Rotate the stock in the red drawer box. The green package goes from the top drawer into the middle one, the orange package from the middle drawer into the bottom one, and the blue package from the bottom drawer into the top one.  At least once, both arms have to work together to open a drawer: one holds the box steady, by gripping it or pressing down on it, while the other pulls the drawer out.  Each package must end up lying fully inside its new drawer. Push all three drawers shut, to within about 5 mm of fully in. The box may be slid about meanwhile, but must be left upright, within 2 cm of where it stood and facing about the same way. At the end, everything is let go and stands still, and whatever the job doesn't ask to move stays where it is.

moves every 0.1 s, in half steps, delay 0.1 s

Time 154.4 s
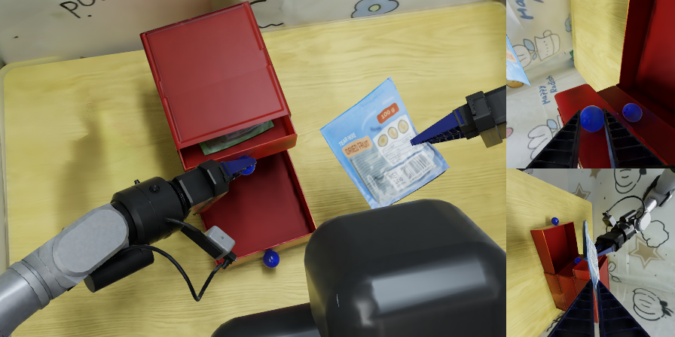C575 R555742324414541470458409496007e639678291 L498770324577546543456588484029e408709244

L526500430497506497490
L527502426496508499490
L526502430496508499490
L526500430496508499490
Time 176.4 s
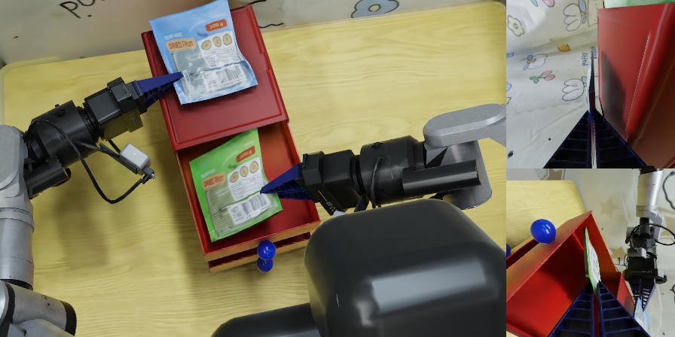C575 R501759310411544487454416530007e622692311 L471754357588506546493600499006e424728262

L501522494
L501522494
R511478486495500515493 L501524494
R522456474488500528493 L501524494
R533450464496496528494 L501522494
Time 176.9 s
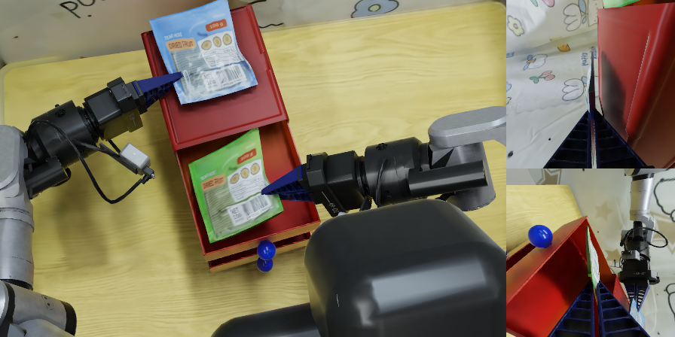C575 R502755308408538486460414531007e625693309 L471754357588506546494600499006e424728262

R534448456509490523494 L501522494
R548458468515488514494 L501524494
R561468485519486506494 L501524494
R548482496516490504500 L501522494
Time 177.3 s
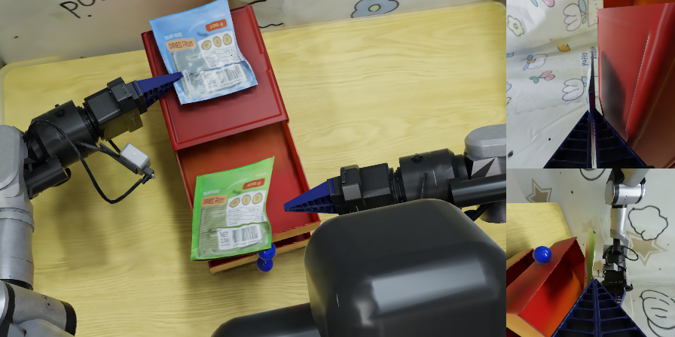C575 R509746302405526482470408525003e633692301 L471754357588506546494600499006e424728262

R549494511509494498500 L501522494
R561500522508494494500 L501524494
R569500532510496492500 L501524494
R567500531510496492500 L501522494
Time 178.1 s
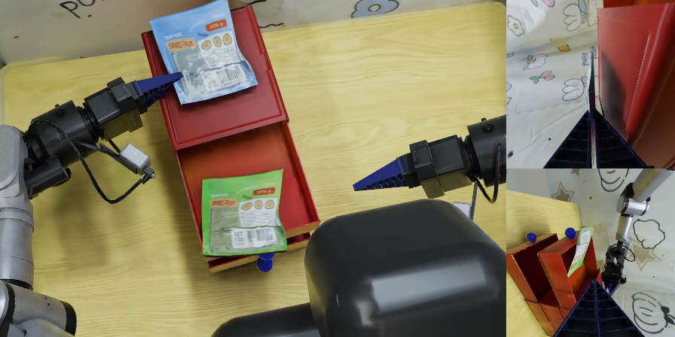C575 R535743309410534474463407506000e640677290 L471754357588506546494600499006e424728262

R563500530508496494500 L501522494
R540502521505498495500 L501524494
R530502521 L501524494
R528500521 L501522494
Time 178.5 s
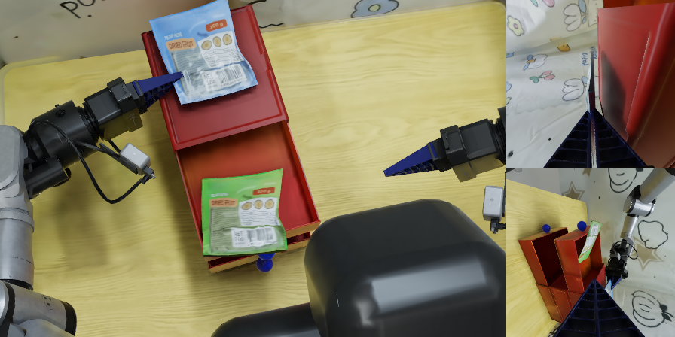C575 R545742314412538473460408500000e641675287 L471754357588506546494600499006e424728262

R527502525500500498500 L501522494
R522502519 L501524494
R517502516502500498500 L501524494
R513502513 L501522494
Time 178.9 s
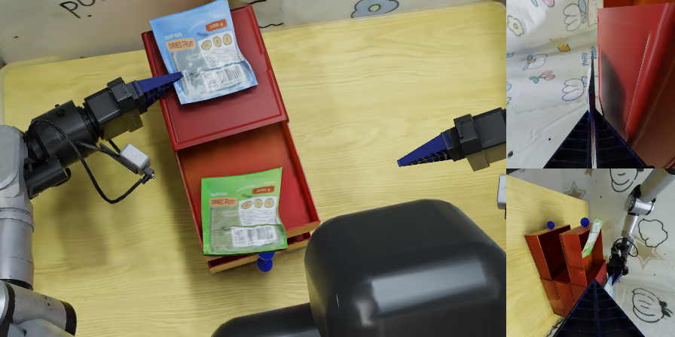C575 R550742317412539473460409499000e641675287 L471754357588506546494600499006e424728262

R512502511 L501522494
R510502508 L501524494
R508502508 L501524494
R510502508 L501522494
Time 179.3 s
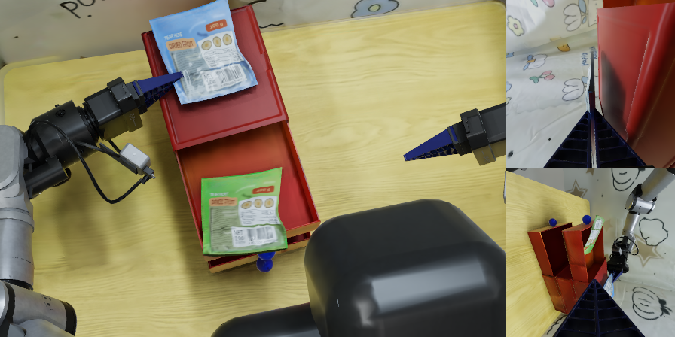C575 R552742319412540474459409498000e641675287 L471754357588506546494600499006e424728262

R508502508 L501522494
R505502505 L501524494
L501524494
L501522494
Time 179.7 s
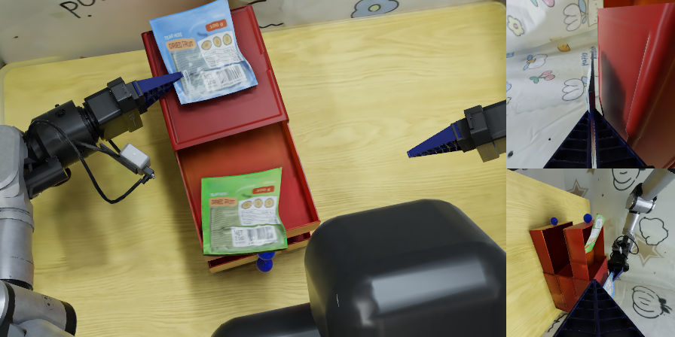C575 R554742320412540474459409498000e641675288 L471754357588506546494600499006e424728262

L501522494
L501524494
L501524494
L501522494
L501522494
R478504479500498498500 L501524494
R456510459503496497500 L501524494
R446510447503494497500 L501522494
R467504466 L501522494
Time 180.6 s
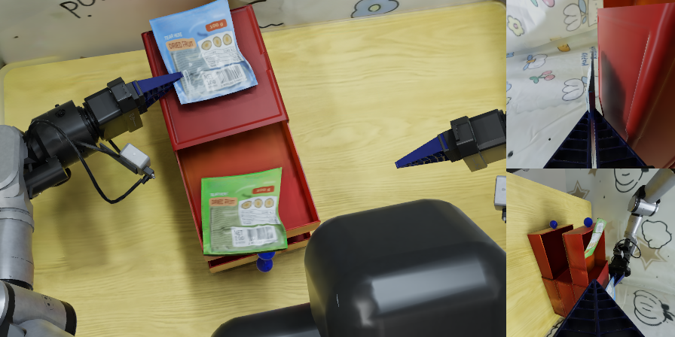C575 R548744316413541473458409497000e641675287 L471754357588506546494600499006e424728262

R467504466502496498500 L501524494
R456510459505496497500 L501524494
R446510447503494497500 L501522494
R465506465 L501522494
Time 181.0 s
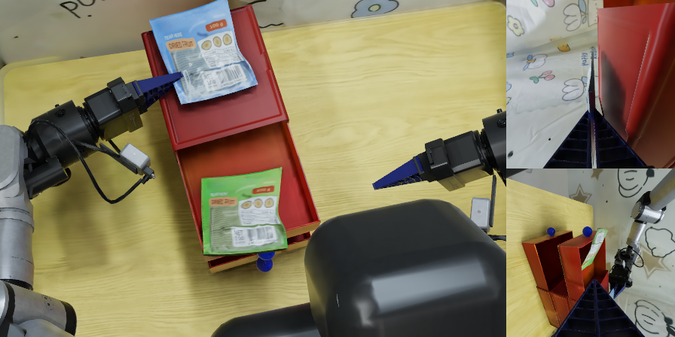C575 R540746308415544472456410494000e640675288 L471754357588506546494600499006e424728262

R465506465502496498500 L501524494
R456510459503496497500 L501524494
R445508445503494497500 L501522494
R465504465 L501522494
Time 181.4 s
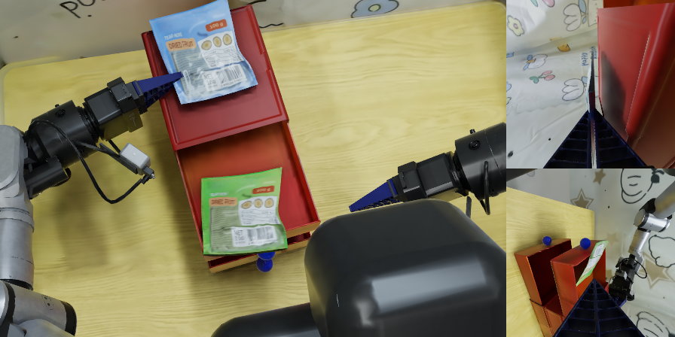C575 R531748300416546470454412492000e639676291 L471754357588506546494600499006e424728262

R465504463502496500500 L501524494
R456510459502496498500 L501524494
R447510445503494497500 L501522494
R467504466 L501522494
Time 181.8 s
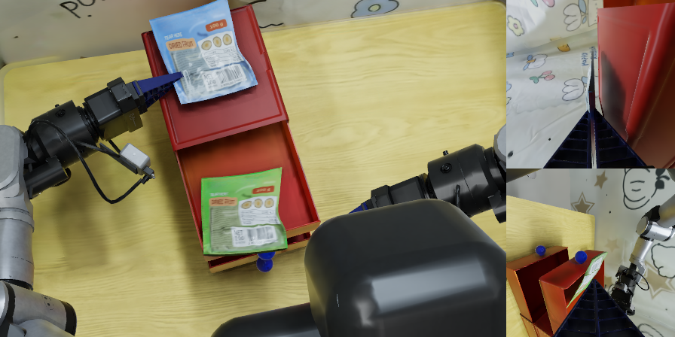C575 R523750292418548469453412489000e636678296 L471754357588506546494600499006e424728262

R465506465502496498500e482518527 L501524494
R453514463502496498500e466522544 L501524494
R447510453502494500500 L501522494
R456524470 L501522494
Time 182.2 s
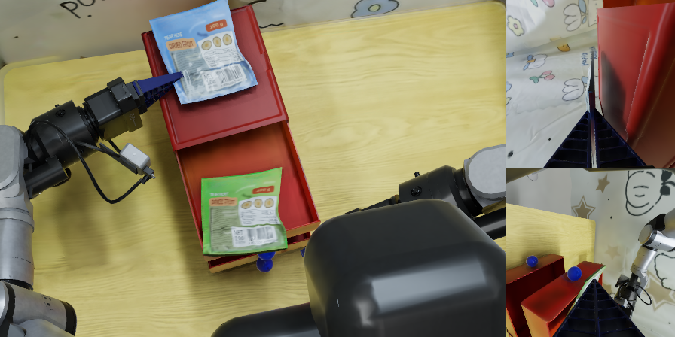C575 R515752286419549468452413487000e631681302 L471754357588506546494600499006e424728262

R457532480 L501524494
R461538491 L501524494
R464538496 L501522494
R477522513 L501522494
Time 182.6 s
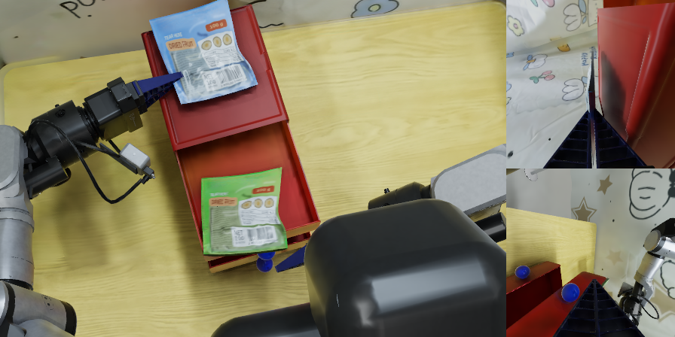C575 R506757281420550467452413486000e620686312 L471754357588506546494600499006e424728262

R490508524 L501524494
R493500531 L501524494
R495500532 L501522494
R495498532 L501522494
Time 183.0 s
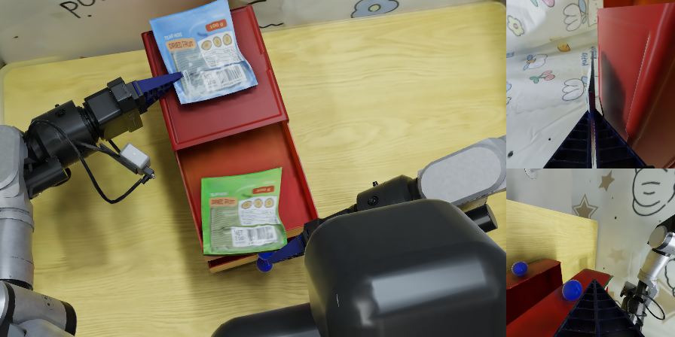C575 R503760285420550467452414486000e617689314 L471754357588506546494600499006e424728262

R495498532 L501524494
R493498533 L501524494
R493500533 L501522494
R493500531 L501522494
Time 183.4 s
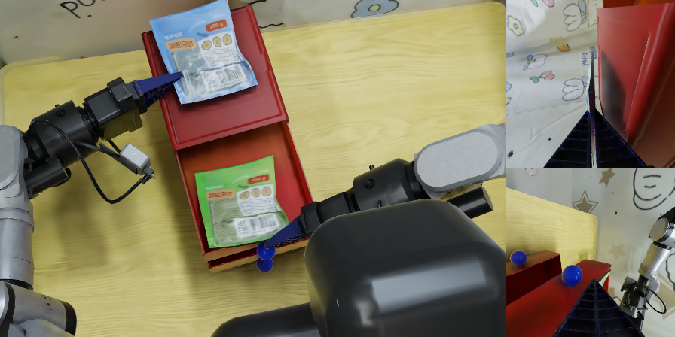C575 R502760290420550467452414486000e617689314 L471754357588506546494600499006e424728262

R495498530 L501524494
R494504525 L501524494
R495512523 L501522494
R498514520 L501522494
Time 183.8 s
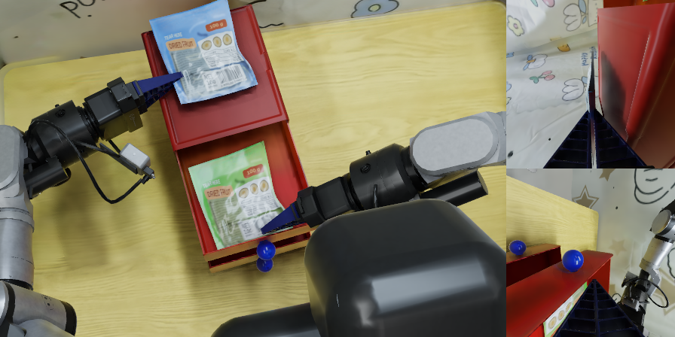C575 R501761296420550467452414486000e617690315 L471754357588506546494600499006e424728262

R498512520 L501524494
R506480518 L501524494
R515448516 L501522494
R517430516 L501522494
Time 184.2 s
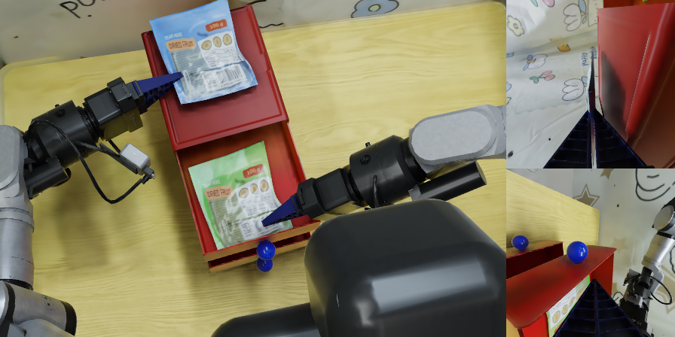C575 R502760300420550467451414486000e617690314 L471754357588506546494600499006e424728262

R517430514 L501524494
R510458508 L501524494
R501484504 L501522494
L501522494
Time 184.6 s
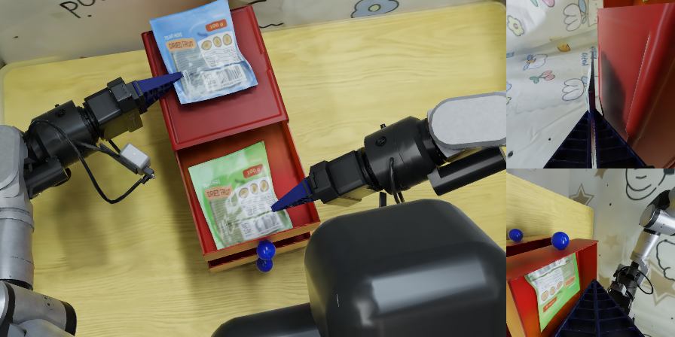C575 R505750302420550467452414486000e621682311 L471754357588506546494600499006e424728262

L501524494
L501524494
L501522494
L501522494
L501524494
R501502506498514491540 L501524494
R504504511493528484540 L501522494
R506502512492530482540 L501522494
R506504512492530482526 L501524494
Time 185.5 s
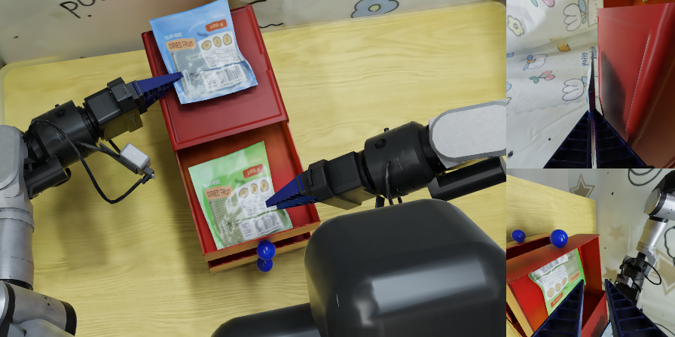C575 R505750303420554474446416494029e620677311 L471754357588506546494600499006e424728262

R506504512492532482513 L501524494
R506506510492532480500 L501522494
R506506512493532478500 L501522494
R507508514492538474500e471468502 L501524494
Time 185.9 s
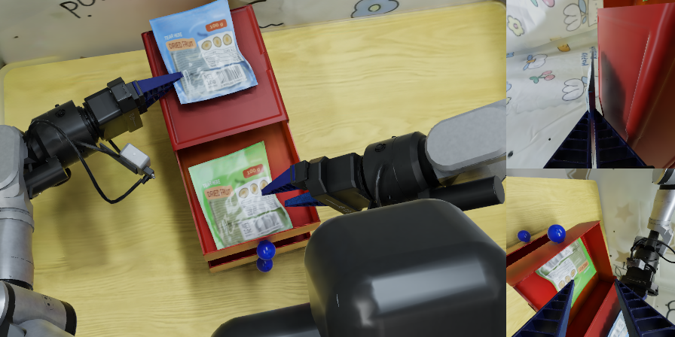C575 R505750307422561489438423514055e613665311 L471754357588506546494600499006e424728262

R511510513490540471500 L501524494
R508506508489534475500 L501522494
R504502511492530480500e468486507 L501522494
R503502513492530482500e473500510 L501524494
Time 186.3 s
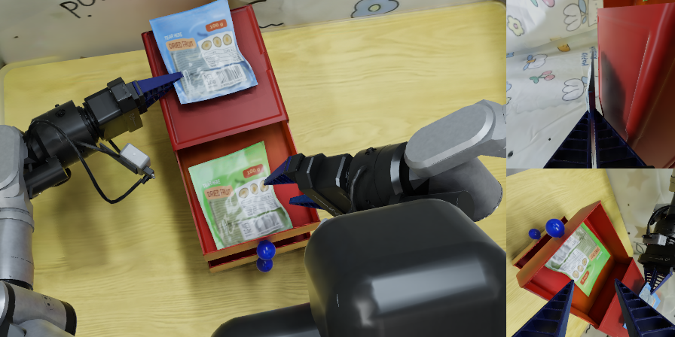C575 R507752310433574504432437538055e606658312 L471754357588506546494600499006e424728262

R502500509490530481500 L501524494
R501500513492530482500 L501522494
R500498516494530480500e457494509 L501522494
R503500515492530480500e460504514 L501524494
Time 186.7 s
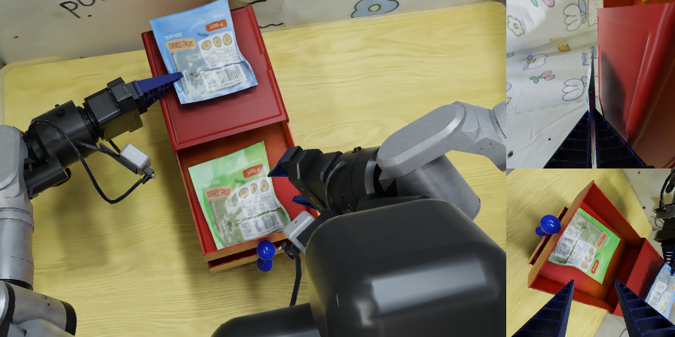C575 R508753312447584512435450557055e598655313 L471754357588506546494600499006e424728262

R501500513488530481500 L501524494
R503502515488530479500 L501522494
R502498517490528479500e458514513 L501522494
R503500515490528479500e465530521 L501524494
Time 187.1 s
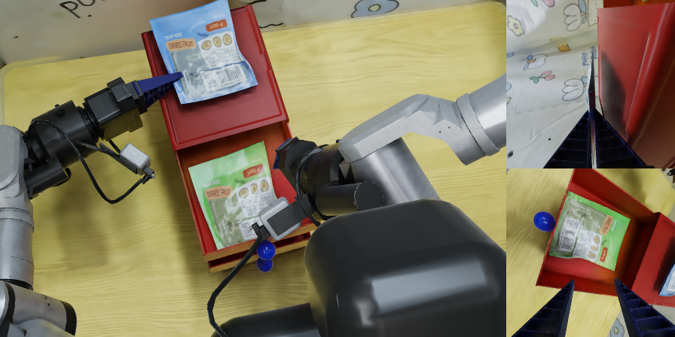C575 R510754314464592514443466575055e588655314 L471754357588506546494600499006e424728262

R504502511486528478500 L501524494
R504502511485526476500 L501522494
R502500511492516488500e480530514 L501522494
R500498510492516488500e484540517 L501524494
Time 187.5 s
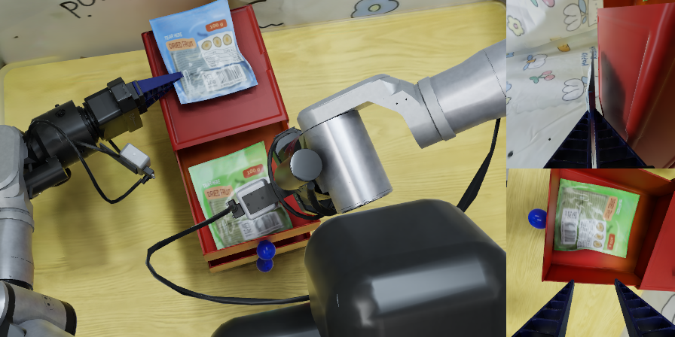C575 R512754316481598511453481586055e580659317 L471754357588506546494600499006e424728262

R507504506486522482500 L501524494
R501500506490516488500 L501522494
R504502509491516486500 L501522494
R508504508488520481500e465534509 L501524494
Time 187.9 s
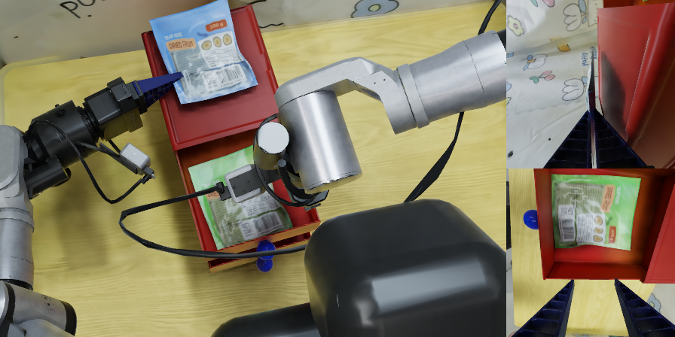C575 R513755317492600505463492593055e576664319 L471754357588506546494600499006e424728262

R504502509493516486500e475536511 L501524494
R500502502497508495500 L501522494
L501522494
L501524494
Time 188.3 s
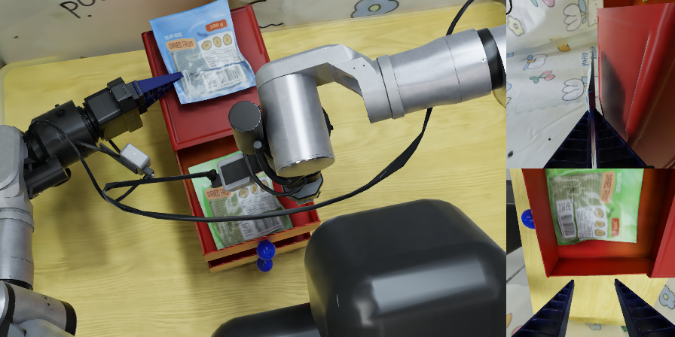C575 R514755318500600501471499596055e572668320 L471754357588506546494600499006e424728262

L501524494
L501522494
L501522494
L501524494
L501524494
R485520503498500502500 L501522494
R470540508 L501522494
R478554505 L501524494
R493554503 L501524494
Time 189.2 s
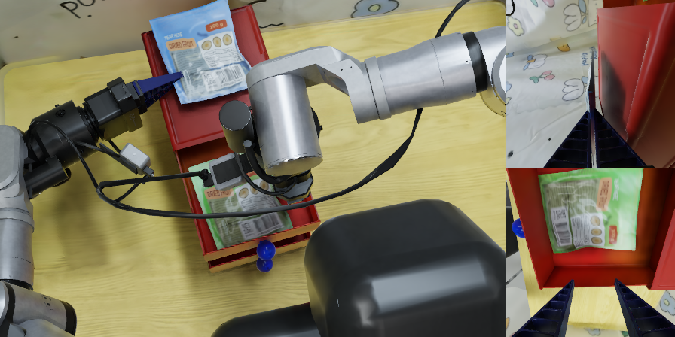C575 R510760319500600500471500596055e569672321 L471754357588506546494600499006e424728262

R502548500e496538507 L501522494
R500526500e499526506 L501522494
R500520498 L501524494
R500520500 L501524494
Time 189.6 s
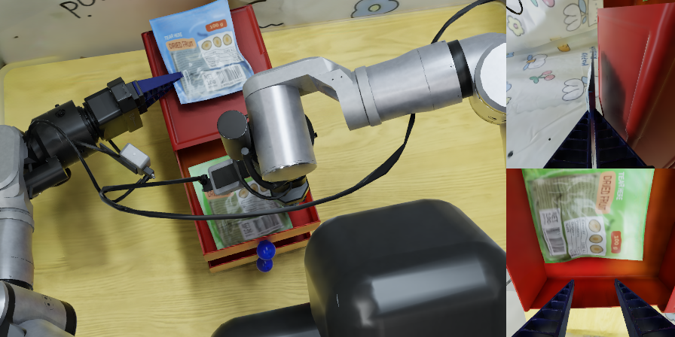C575 R510768319500600500471500596055e567677322 L471754357588506546494600499006e424728262

R502524498 L501522494
R500520498 L501522494
R500516500 L501522494
R502514500 L501524494
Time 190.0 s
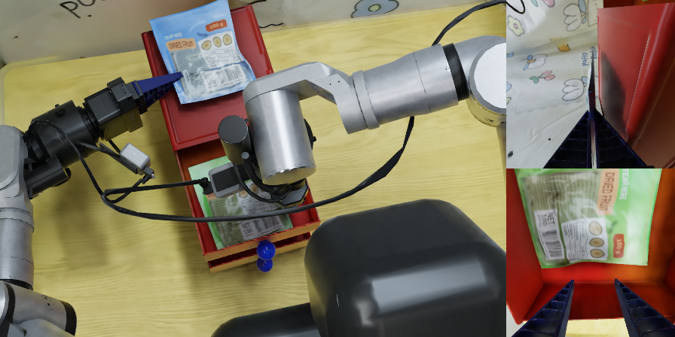C575 R510772319500600500471500596055e567679322 L471754357588506546494600499006e424728262

R502514500 L501524494
R500514500 L501522494
R500514498 L501522494
R500508500 L501524494
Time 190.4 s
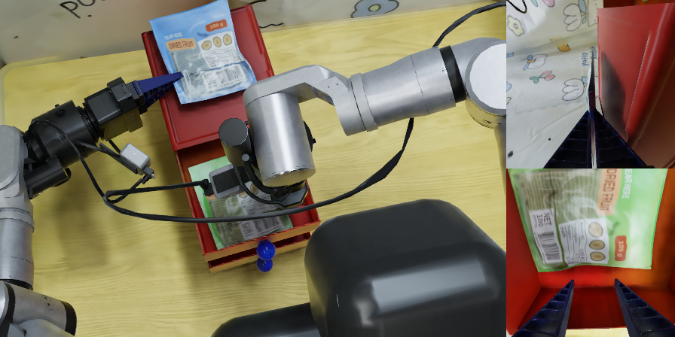C575 R510774319500600500471500596055e567681322 L471754357588506546494600499006e424728262

R502504500 L501524494
L501522494
L501522494
L501524494
L501524494
L501522494
L501522494
L501524494
R500504500 L501524494
R500508500 L501522494
R500510498 L501522494
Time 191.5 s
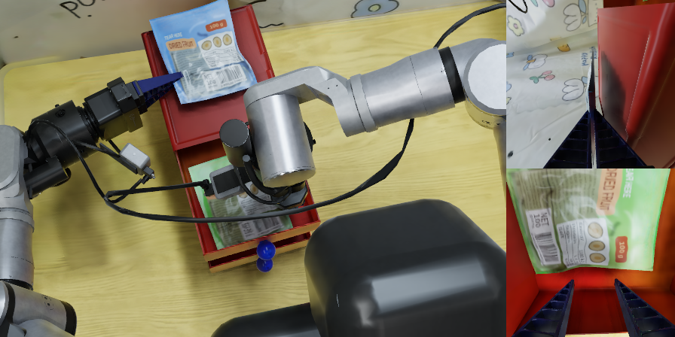C575 R510775319500600500471500596055e567681322 L471754357588506546494600499006e424728262

R498510498 L501524494
R498510498 L501524494
R500510500 L501522494
R500510500 L501522494
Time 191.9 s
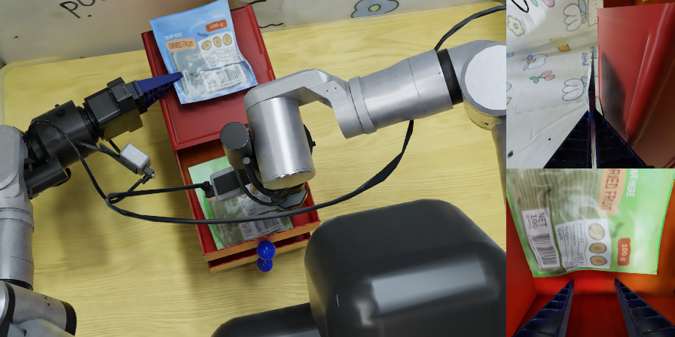C575 R510777319500600500471500596055e566682322 L471754357588506546494600499006e424728262

R500508498 L501524494
R500508498 L501524494
R500500500 L501522494
L501522494
R500498500 L501524494
R500498500 L501524494
L501522494
R495496497 L501522494
R489496495 L501524494
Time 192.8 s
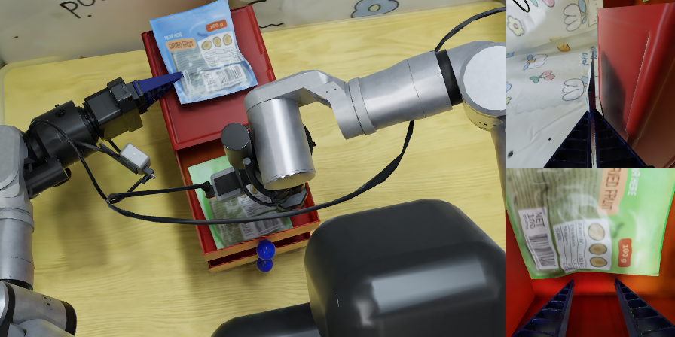C575 R510778319500600500471500596055e566683322 L471754357588506546494600499006e424728262

R483496494499500504500 L501524494
R483498494498500508500 L501522494
R487498495498500508500 L501522494
R488500497499500506500 L501524494
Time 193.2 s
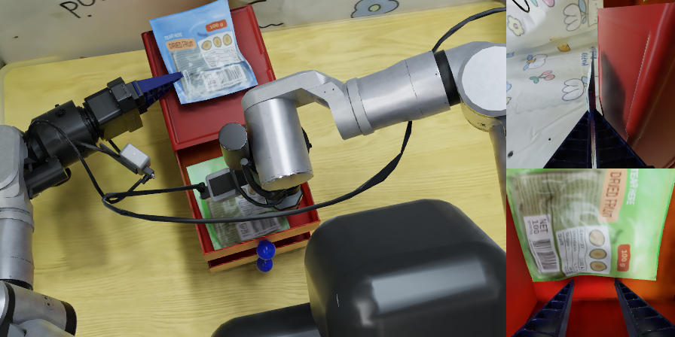C575 R508778318497600499471500596055e566683322 L471754357588506546494600499006e424728262

R486500497498500508500 L501524494
R487500495496500507500 L501522494
R491498496 L501522494
R494498499499488504500 L501522494
